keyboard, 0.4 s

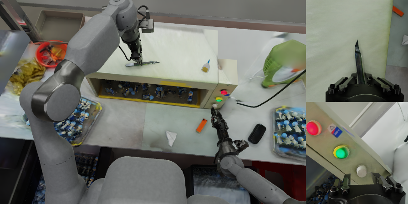R 325 1046 401, -9 21 97, 71 70 -9, 46. L -42 833 536, 17 98 1, 2 0 -100, 16. Camera 1124, 1 92 39, 100 -1 0

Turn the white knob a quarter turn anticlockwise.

R> d1 f1 w7 x1 L> x16
